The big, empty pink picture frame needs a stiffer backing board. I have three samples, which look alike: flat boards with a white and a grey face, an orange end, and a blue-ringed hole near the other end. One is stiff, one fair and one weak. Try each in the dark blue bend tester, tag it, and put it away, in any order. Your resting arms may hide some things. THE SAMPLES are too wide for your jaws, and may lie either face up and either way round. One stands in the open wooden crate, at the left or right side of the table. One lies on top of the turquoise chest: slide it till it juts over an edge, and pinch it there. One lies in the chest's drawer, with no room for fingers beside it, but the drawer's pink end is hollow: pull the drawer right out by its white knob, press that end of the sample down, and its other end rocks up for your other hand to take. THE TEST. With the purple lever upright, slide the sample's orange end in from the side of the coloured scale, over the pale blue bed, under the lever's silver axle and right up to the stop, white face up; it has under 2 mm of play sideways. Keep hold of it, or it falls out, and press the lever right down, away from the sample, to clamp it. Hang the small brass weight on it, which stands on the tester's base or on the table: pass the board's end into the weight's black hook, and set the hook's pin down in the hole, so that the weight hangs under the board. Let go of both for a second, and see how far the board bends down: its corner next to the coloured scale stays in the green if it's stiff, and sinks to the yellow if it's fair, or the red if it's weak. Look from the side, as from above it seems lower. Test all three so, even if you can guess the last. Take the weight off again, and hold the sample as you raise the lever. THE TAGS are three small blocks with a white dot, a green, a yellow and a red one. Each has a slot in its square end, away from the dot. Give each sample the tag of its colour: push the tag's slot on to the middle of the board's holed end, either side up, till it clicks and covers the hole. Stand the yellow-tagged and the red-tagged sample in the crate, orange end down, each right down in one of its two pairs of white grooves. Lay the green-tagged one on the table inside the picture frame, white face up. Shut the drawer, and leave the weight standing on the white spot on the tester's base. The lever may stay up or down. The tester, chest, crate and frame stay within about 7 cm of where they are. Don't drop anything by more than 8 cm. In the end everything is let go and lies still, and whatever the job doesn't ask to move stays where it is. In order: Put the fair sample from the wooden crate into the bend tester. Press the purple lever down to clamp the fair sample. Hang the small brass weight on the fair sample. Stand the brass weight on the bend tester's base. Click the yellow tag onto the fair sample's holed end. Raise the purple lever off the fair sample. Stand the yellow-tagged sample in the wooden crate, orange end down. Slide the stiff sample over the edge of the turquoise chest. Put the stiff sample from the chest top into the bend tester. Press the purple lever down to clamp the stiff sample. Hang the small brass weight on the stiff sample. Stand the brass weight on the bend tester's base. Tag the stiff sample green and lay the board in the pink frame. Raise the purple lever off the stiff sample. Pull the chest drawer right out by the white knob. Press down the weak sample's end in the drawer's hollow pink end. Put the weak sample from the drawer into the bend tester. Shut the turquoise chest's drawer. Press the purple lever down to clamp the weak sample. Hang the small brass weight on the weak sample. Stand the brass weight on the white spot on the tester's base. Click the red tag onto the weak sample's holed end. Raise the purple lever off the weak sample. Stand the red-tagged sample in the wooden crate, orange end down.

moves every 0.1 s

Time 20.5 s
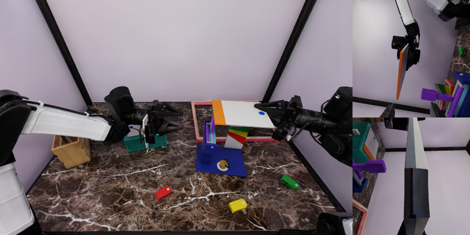C540 R561569344411498546502400501005 L508575335597490477506598483040

R522527499 L505486501490490493500
R529533502500500499496 L505489502488488493500
R523524502 L503489502491490494500
R519522499503499499496 L503487502490489493500
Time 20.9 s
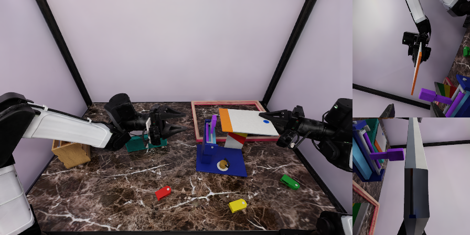C540 R569579346412500548503400506005 L510576335598486487511596473040

R517523498505499499496 L503486504490488493500
R522533500504500499496 L504487503488487492500
R522539501503500499496 L505488502486485491500
R519537500504500499496 L505489503484483491500
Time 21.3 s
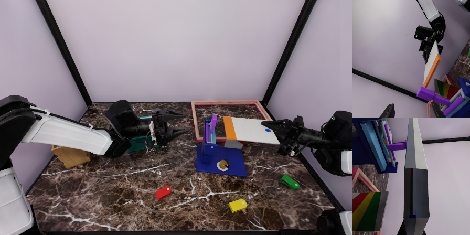C540 R575591347413500550504400507005 L512577335598482500517591463040

R513526498506499498496 L503488505487485491500
R512525497506499498496 L503485507486484490500
R512525498507499498496 L503484508484482489500
R508524505506500498496 L504489507481480489500
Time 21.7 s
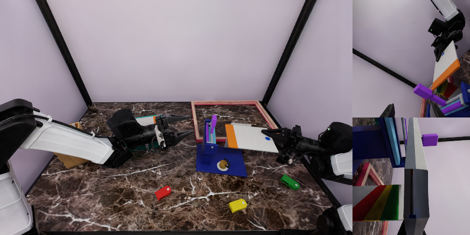C540 R579601347413500550504400506005 L515578335597480517526584453040

R502519512506500498496 L505491506479479490500
R495506514508499498496 L505487507479478488500
R493501515508500498496 L504485511479477488500
R491498515506500498496 L503486512478477488500
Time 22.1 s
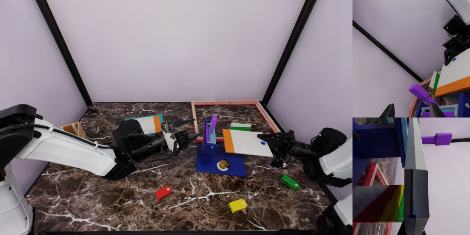C540 R577607348413499548503400503005 L518579334591481537539572443040

R492495515505501499496 L504488513478477488500
R492495514504502499496 L504488513478477488500
R491496514503502499496 L506488512478477488500
R495497512 L506492512478477488500
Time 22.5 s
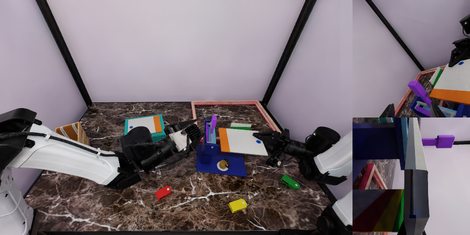C540 R574606350412498548502400501005 L521579335580485558555558439040

R499497511 L505497511477477489500
R502498510 L506500511477477490500
R503498510 L506505511476477491500
R502498509 L507509510476478492500
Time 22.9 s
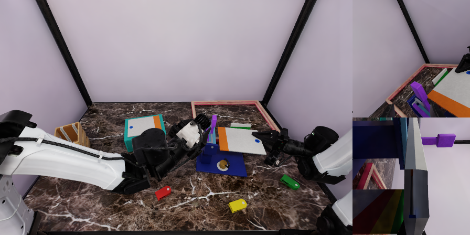C540 R574606351413498549502400500005 L523577336566491575571540442040

R502498508 L507513508475478493500
R501500504 L507514507475478493500
L507515506476478493500
L507516505476479494500
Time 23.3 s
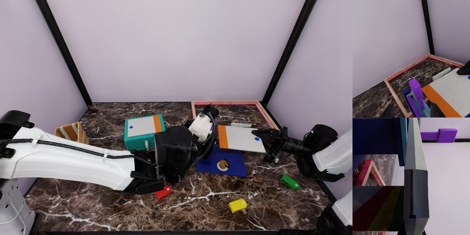C540 R574606353413499550502400500005 L526578337551505586583522450040

L506518504477479494500
L505518503478480495500
L504519502479481496500
L503520506483485498500
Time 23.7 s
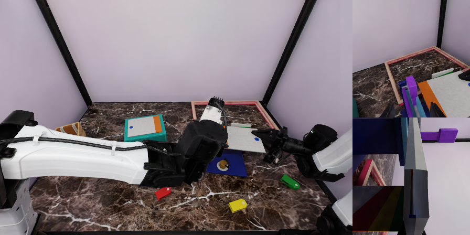C540 R574606353413499550502400500005 L529578337537519591592507461040

L501521510487489499500
L499521512491492501500
L500517509494494501500
L502510511497496500500
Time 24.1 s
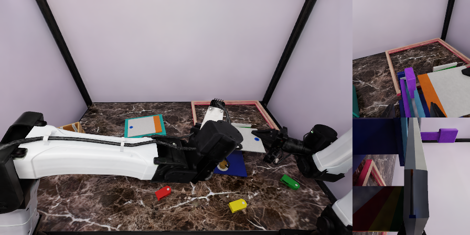C540 R574606353413499550502400500005 L530583338532528591594504466040

L503506513498497499500
L505504515499497498500
L507504515
L507503512
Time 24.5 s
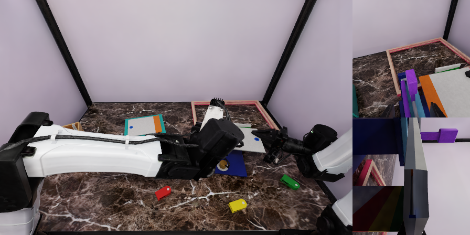C540 R574606353413499550502400500005 L530584340530528591595504468040

L505503509
L504502507
L503501507
L504500507
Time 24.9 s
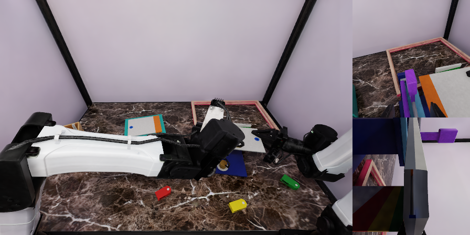C540 R574606353413499550502400500005 L531585340530528591595504468040

L503500507
L503501506
L502503504
L502502501
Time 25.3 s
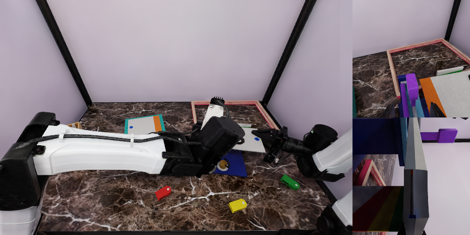C540 R574606353413499550502400500005 L531585342529528592595503469040

L502501499
hold
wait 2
R497501501 L501500504
R495501501500499500496 L503501508
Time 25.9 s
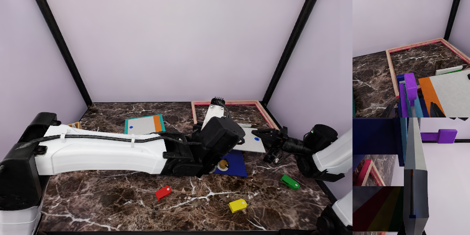C540 R574605352413498549501400499005 L532585342529529591595502469040

R492502501 L504503512
R492503502500499501496 L504505516
R493504503 L504506516
R495506504498500500496 L504504513
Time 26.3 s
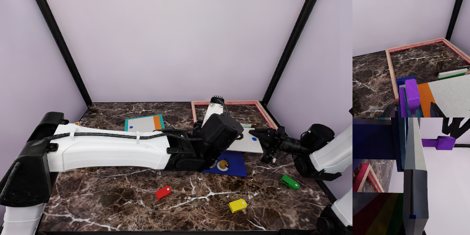C540 R571605352412497547501400497005 L532587347528530591595502470040

R496508504496501500496 L505501511
R495509504496501500496 L505499509
R494509504497502500496 L505498509
R493509504497502499496 L504499510
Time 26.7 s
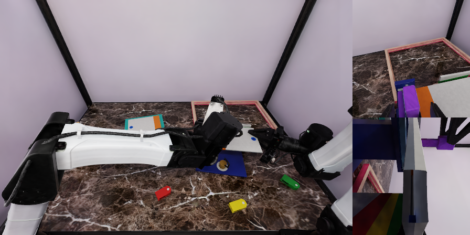C540 R570605353412498547501400497005 L533588349529530591595501470040

R494509503497502499496 L503499509
R496509503497501499496 L503498506
R497508502 L502497504
R498507502 L502496502
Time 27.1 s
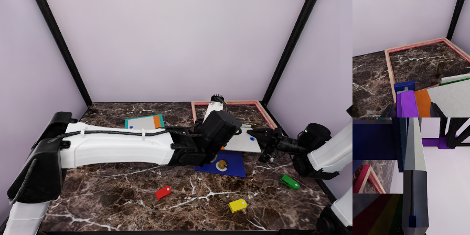C540 R569606353412498547501400499005 L534589351529530591595502470040

R498507502 L502496502
R498507502 L502496502
R498506502 L501497501
R498506501 L501498501
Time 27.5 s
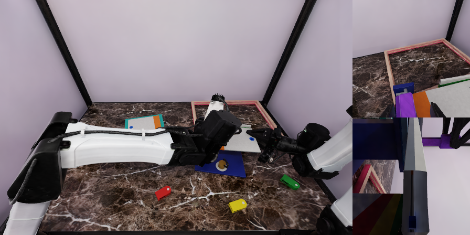C540 R569606353412499547501400499005 L534588351529529591595502469040

R499505501
R499504500
R499504500
R499504500
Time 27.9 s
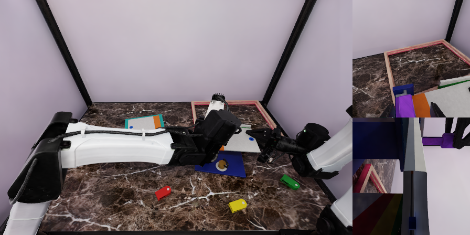C540 R569607353412499548500400499005 L534587351529528591595502469040

R499503499
R499503499
R500503499
R497504496498501499496
R495505493498502498496
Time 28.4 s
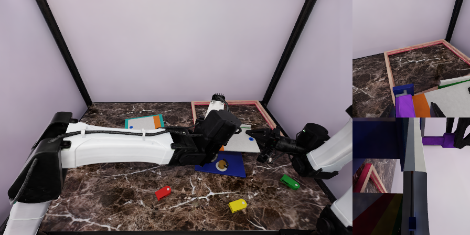C540 R569607354413500548500400500005 L534587351529528591595502469040

R493506493498502497496
R492504491499502497496
R490504493
R489504494
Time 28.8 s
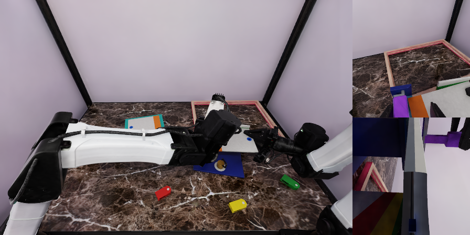C540 R567607354414502551497400499005 L534588351529528591595502469040

R490505494
R490504495
R489504495 L502500497
R491504495 L503500497
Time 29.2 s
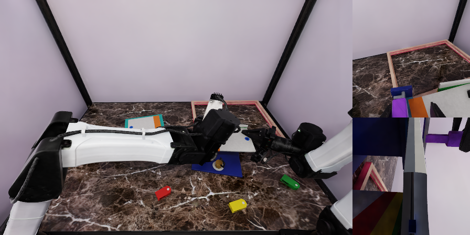C540 R565607355415502552497400498005 L533587352527528592596503471040

R492503495498498502496 L503500496
R493501496498498504496 L504500497
R493501495498497504496 L504500497
R494501495498497503496 L504500497
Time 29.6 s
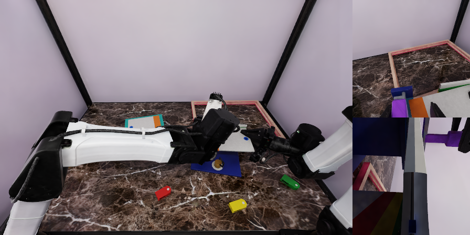C540 R565607355415500552498400497005 L532588353526528592596503472040

R494501495497498502496 L504500497
R495501495497498502496 L504500497
R495501495497498502496 L504500497
R495501495497498502496 L504500497
R495501495497498501496 L504500497
R495501495497498501496 L504500497
R495501495498498501496 L504500497
R495501495497498501496 L504500497
R495501495497498501496 L504500497
R493501495497498501496 L504500497
R492501495497498502496 L504500497
R492501495497498502496 L504500497
R492501495497498501496 L504500497
R493501495498498501496 L504500497
R493501495498497501496 L504500497
R493501495497497501496 L504500497
R493501495497497501496 L504500497
R493501495497497501496 L504500497
R493501495497497501496 L504500497
R499498497499498501496 L499500491
R506495498500499501496 L495500486500504500500
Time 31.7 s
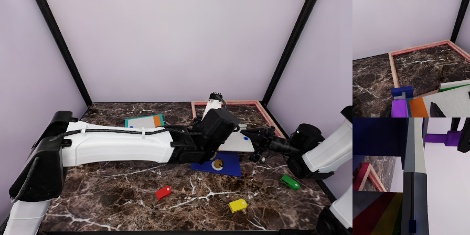C540 R565607355415500552498400498005 L532588353526528592596503472040

R505495498 L495500486500504500500
R510494497500502501496 L492497484500505501500
R514493497500504501496 L490489486501503500500
R515493496500504501496 L490487487
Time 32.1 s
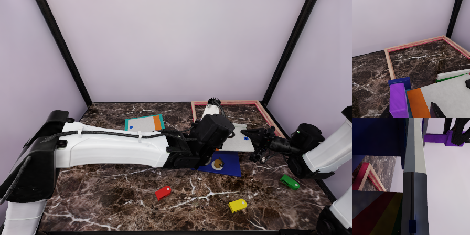C540 R565607355415500553498400497005 L531591350531530590594503467040

R517494495499506502496 L488483489
R517496494499507503496 L486481492502500499500
R516497493498507503496 L485480492
R511495495499506503496 L485479495503499499500
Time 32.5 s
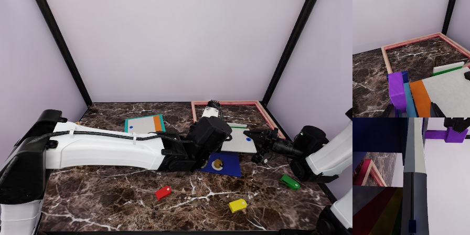C540 R567608354417501556498400499005 L531592347535532588593503463040

R506494497499505504496 L486479499504497499500
R502492498500504504496 L487479501504496499500
R502491497500503504496 L486480503504495499500
R502493496499502503496 L484480505504494499500
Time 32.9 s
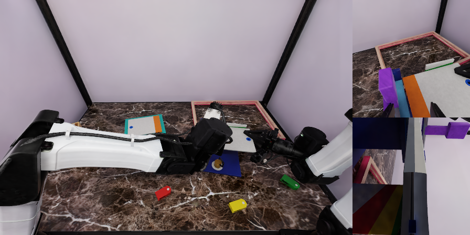C540 R568607354419500559499400499005 L533591344539532586591501458040

R504494496499501503496 L480480509505492499500
R504494496499501503496 L480481510505491500500
R504494495499501503496 L483486509504492500500
R504494495499501503496 L486493509503492501500
